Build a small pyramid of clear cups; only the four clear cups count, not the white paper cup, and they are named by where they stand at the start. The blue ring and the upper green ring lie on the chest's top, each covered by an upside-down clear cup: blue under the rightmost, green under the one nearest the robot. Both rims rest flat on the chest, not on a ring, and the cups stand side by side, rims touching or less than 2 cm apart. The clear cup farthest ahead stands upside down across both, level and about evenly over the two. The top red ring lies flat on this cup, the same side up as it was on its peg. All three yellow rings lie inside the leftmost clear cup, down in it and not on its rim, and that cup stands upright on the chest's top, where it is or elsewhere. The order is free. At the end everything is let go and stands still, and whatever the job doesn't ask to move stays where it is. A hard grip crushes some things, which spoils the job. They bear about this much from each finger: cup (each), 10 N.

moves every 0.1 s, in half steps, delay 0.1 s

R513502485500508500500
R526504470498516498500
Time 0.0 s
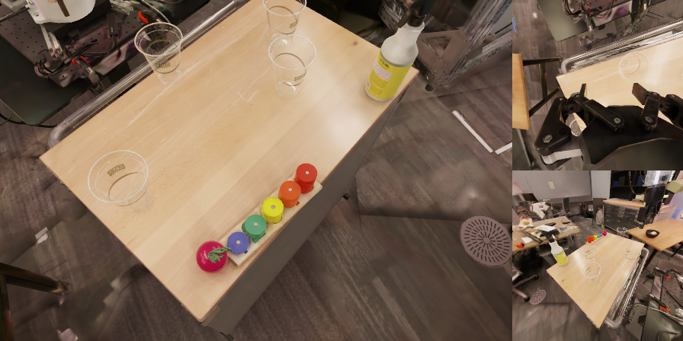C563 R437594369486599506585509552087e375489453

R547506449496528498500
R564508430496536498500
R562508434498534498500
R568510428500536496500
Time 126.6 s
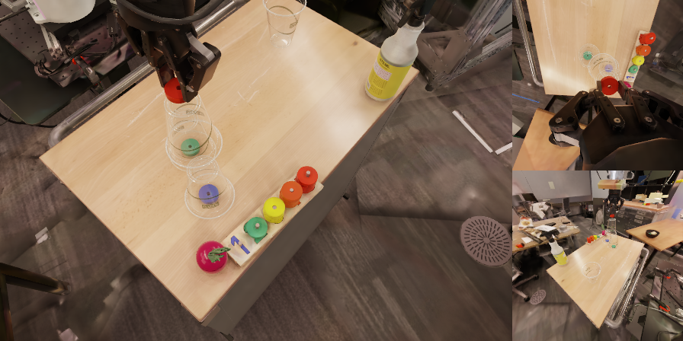C563 R476589324499600500580501441036e412500424

R504520502
R504520504
R504524504
R502520506
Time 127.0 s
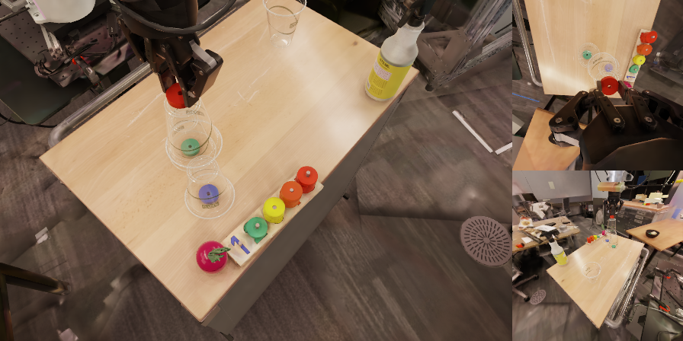C563 R476590324498600499580502441036e413501424

R502516506
R504512508502502494490
R504508508502502494490
R504508508502502494490
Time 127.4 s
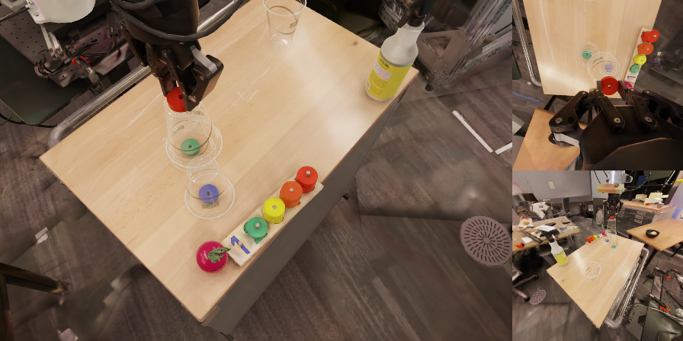C563 R476592323497600499580502441036e413501423

R504508508502502494490
R505508510504502494490
R503504510504502494490
R502500508
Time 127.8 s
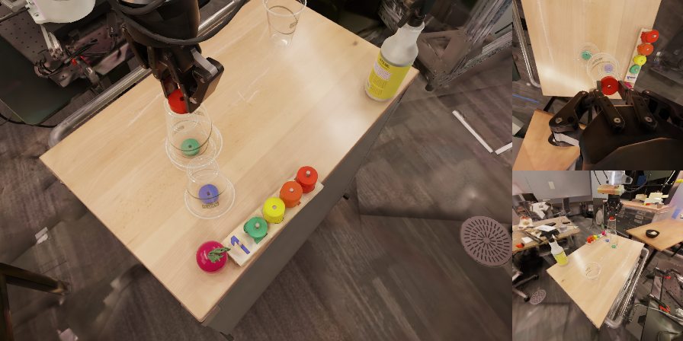C563 R476593324498600499580501440036e413501423

R500498506
R498498506
R498498506
R498498504
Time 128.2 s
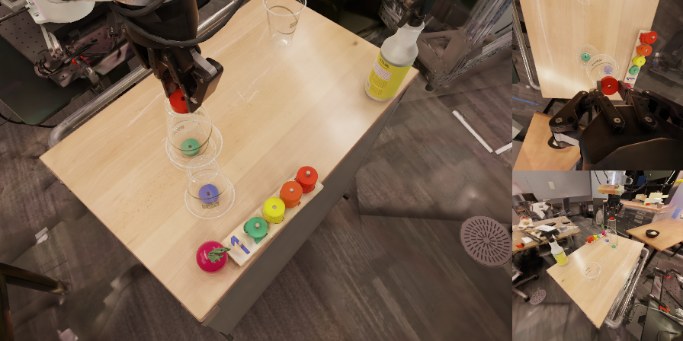C563 R476593324500600500580500439036e413501423

hold
hold
hold
hold
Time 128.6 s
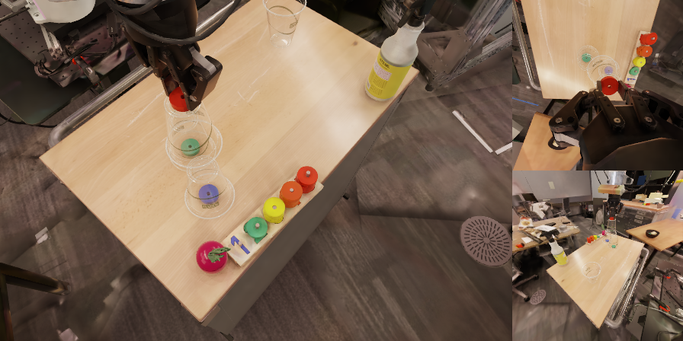C563 R476593325500600501580500439036e412500424

R500498498500498502526
R500498498500498502526
R500498498500498502525
R500498498500498502516
